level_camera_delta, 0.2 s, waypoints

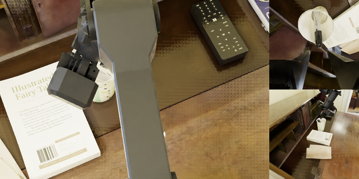R -90 627 357, -42 85 32, -36 17 -92, 41. Camera 791, 0 91 42, 100 0 0

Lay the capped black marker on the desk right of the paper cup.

R500500500500500500501
